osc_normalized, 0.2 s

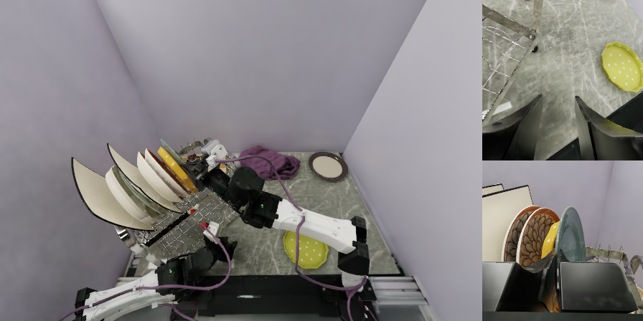R 236 238 493, 51 80 30, 84 -54 1, 5. L 146 136 144, 80 -52 -31, -42 -84 33, 44. Camera -101 72 880, 67 2 -74, 0 -100 -3

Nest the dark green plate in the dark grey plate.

[-0.009, -0.012, 0.043, 0.026, -0.009, 0.003, 1.00, 0.000, 0.000, 0.000, 0.000, 0.000, 0.000, 0.00]
